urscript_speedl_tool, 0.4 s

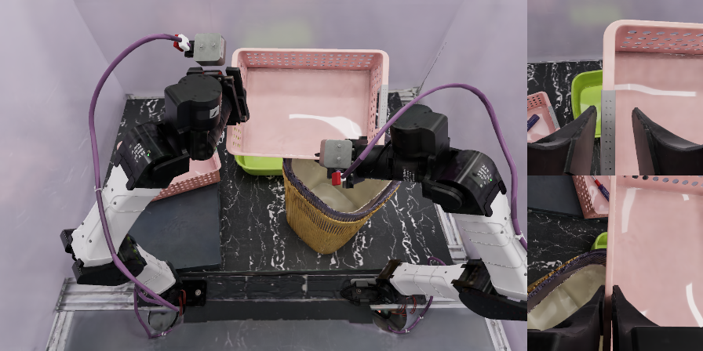R 98 519 348, -86 39 34, 4 -60 80, 6. L -67 447 458, 19 16 97, 97 -15 -17, 35. Camera 951, -2 86 51, 100 2 0

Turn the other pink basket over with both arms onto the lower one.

speedl(in_tool([-0.001, 0.000, 0.001, 0.01, -0.01, 0.01]), a=5) # right
rq_move(255) # right
speedl(in_tool([-0.023, -0.002, -0.134, -0.05, -0.10, 0.03]), a=5) # left
rq_move(157) # left
